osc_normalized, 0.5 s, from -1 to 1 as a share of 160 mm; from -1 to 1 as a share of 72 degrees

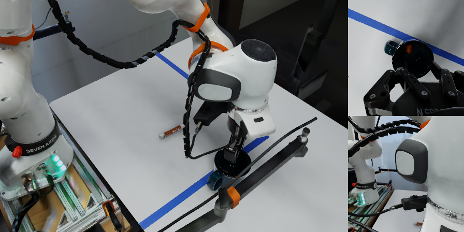R 412 -347 119, 3 0 -100, 93 37 2, 57. Camera -35 -633 804, 42 54 -73, 78 -62 0

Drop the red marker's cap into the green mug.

[-0.003, 0.170, 0.211, 0.000, -0.001, 0.003, -0.36]
